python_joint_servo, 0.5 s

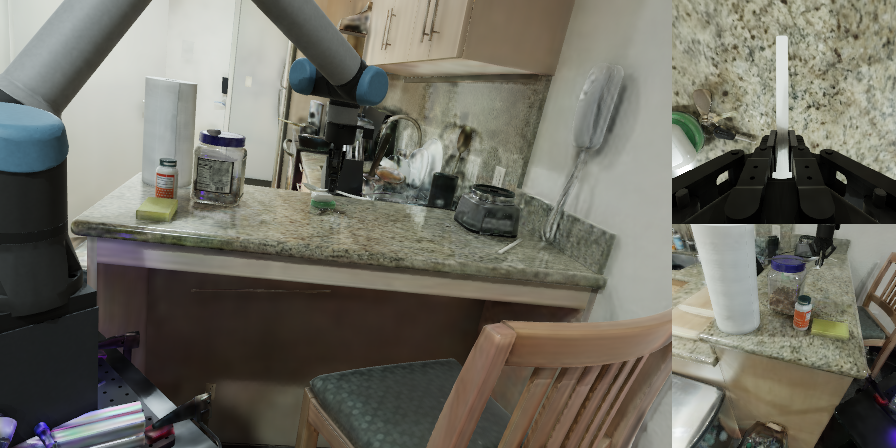R joints -189 -55 83 -118 -90 48, 704 25 96, 0 0 -100, -84 -54 0, 9. Camera -222 -638 336, 79 54 -28, 60 -79 15
arm.servo_j([-3.297, -0.956, 1.446, -2.063, -1.571, 0.840])
arm.gripper.move(0.009)

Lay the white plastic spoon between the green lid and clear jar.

arm.servo_j([-3.070, -0.797, 1.201, -1.971, -1.573, 0.338])
arm.gripper.move(0.000)
